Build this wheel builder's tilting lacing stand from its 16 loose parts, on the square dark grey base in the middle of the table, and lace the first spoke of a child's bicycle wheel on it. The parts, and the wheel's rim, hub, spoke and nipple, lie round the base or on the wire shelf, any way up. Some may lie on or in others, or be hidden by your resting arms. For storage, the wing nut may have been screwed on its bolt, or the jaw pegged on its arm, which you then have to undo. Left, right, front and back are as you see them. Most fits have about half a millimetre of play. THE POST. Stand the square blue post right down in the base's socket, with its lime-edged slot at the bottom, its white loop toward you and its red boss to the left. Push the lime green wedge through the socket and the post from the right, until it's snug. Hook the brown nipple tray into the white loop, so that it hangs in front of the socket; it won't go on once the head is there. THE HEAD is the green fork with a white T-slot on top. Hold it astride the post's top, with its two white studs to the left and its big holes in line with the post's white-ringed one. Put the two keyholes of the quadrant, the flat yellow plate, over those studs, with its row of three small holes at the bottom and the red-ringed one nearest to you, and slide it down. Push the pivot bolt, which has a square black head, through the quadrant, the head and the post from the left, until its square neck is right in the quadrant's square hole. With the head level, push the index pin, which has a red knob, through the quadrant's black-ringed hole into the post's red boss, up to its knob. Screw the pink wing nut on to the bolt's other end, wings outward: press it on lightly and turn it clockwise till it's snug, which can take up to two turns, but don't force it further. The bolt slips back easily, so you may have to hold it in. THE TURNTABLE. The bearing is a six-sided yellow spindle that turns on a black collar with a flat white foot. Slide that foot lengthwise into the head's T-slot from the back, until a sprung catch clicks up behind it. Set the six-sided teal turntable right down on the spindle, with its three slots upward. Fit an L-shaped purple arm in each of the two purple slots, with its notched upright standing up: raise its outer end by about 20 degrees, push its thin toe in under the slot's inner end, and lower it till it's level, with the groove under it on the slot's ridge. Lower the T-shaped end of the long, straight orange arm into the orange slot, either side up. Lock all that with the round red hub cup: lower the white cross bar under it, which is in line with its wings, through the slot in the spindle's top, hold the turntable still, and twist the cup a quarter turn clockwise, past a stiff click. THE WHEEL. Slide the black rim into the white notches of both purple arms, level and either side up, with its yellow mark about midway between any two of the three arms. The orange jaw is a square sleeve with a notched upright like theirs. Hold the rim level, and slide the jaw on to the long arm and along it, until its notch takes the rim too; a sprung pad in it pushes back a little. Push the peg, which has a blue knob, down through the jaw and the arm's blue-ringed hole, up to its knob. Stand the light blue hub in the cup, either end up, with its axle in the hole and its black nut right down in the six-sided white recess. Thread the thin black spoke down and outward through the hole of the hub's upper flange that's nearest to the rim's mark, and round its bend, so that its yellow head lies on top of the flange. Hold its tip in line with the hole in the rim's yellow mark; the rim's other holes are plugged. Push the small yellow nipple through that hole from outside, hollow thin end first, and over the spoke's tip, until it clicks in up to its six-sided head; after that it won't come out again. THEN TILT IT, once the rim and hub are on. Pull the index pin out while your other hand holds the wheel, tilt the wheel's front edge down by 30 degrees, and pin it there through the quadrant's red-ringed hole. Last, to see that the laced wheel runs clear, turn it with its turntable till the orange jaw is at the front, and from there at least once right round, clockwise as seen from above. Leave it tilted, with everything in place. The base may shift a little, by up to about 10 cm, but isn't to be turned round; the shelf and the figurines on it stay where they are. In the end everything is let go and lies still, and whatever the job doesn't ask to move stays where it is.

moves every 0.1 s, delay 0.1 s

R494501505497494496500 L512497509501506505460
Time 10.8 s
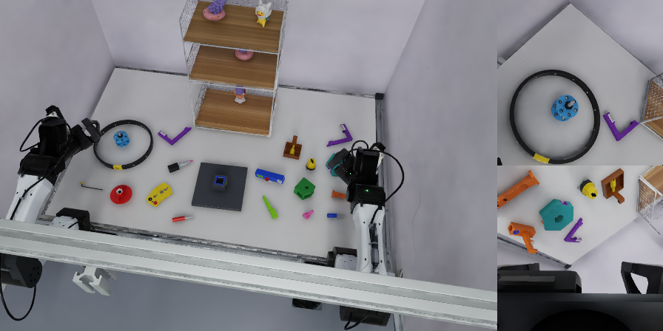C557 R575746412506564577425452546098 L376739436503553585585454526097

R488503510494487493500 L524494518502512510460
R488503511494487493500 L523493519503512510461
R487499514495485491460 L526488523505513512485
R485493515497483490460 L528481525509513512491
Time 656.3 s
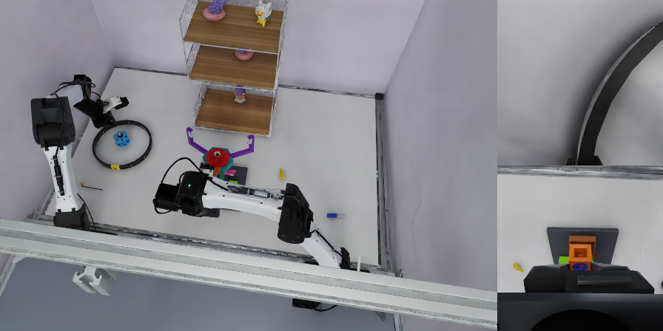C557 R471757384509588546401504512022 L373799489535592519548500412009

L502461488494499499492
L505447491496497500492
L507438494499495500492
L510431495500494501492
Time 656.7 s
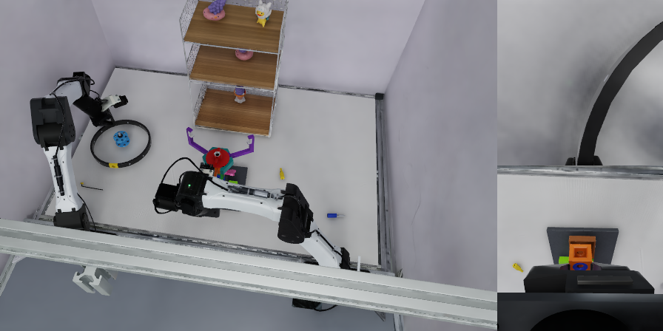C557 R471757384509588546401504512022 L373795486535593513549494413009

L516425494502492502492
L522426491502490502492
L525431486501488502492
L525435482501488502492
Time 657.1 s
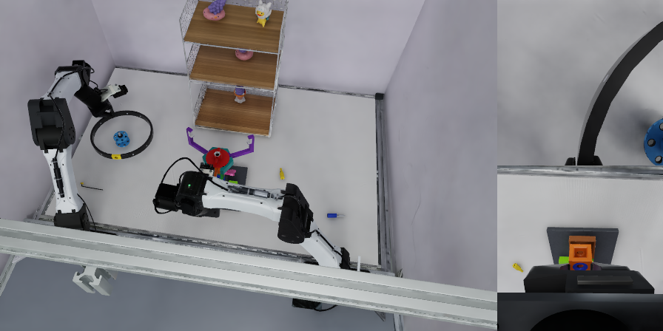C557 R471757384509588546401504512022 L377780486532594515555495417009

L523438481501487502492
L522439479502486502492
L515450484502489501492
L515450482503489501492
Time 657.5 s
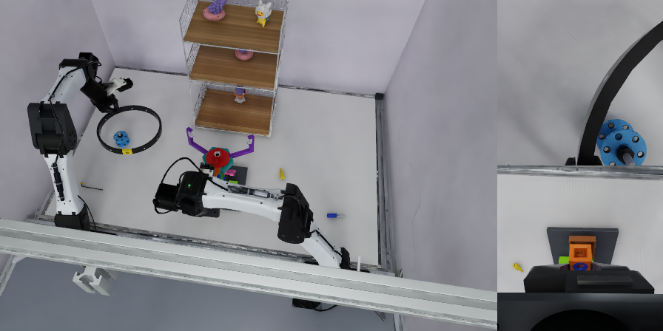C557 R471757384509588546401504512022 L385769481527595516563495422009

L515449480503489500492
L518446476503488501492
L514451480504491500492
L515450477505490500492
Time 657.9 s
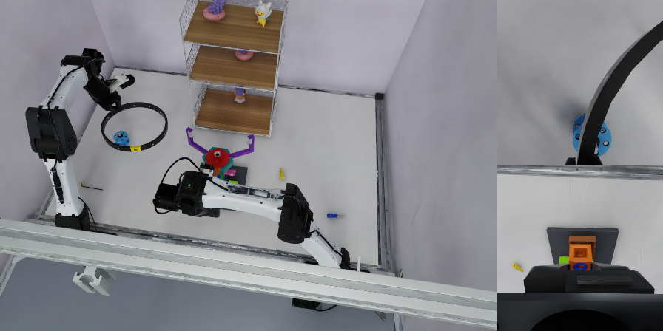C557 R471757384509588546401504512022 L391759475524596517570496429009

L513450475505489499492
L513448471505487500492
L510455476504490499492
L511456472504490499492
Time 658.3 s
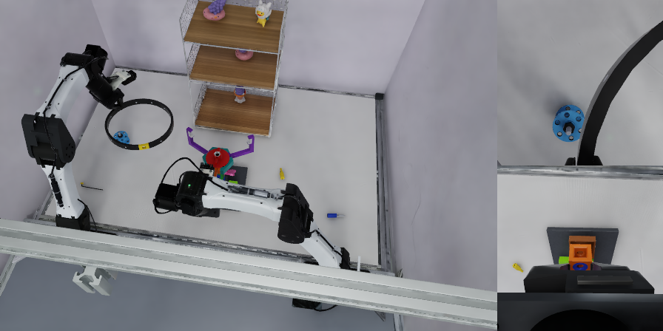C557 R471757384509588546401504512022 L395749469521595521576498435009

L509456471504489499492
L510453467505487499492
L507457473506490498492
L506456470506489497492
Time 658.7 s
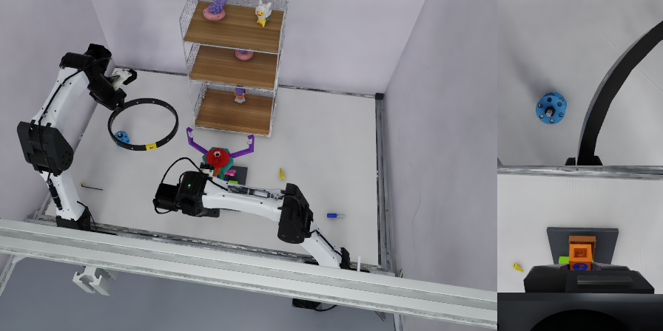C557 R471757384509588546401504512022 L399743462519596523581498441009

L503456469506487497492
L504455464506486497492
L504461471506489498492
L502459469508488497492
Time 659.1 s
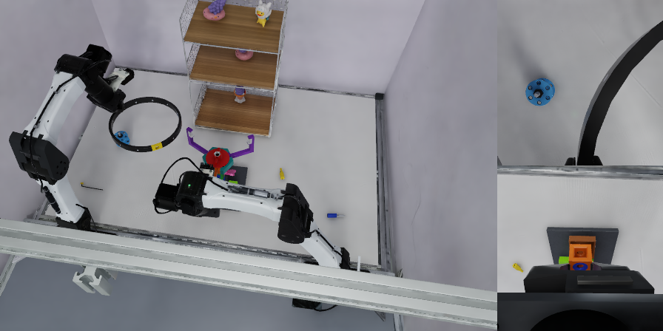C557 R471757384509588546401504512022 L401736454517595526586498449009

L498458469509485496492
L498458466509483496492
L512461471511480495492
L525466479513477495492
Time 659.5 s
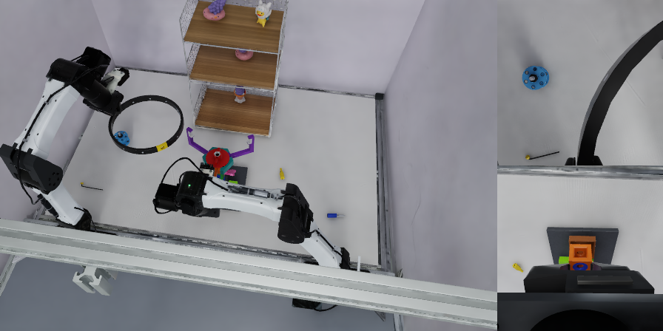C557 R471757384509588546401504512022 L403727445516593533591499459009

L522475491512480496492
L524484502511481496492
L524489511511482496492
L533492516512484497492
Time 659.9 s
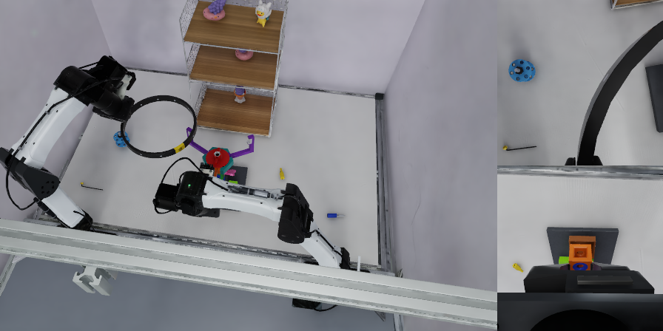C557 R471757384509588546401504512022 L412724439511591539596501471009

L533492516512488496492
L534491515513489495492
L534489512514489494492
L540490509514490494492
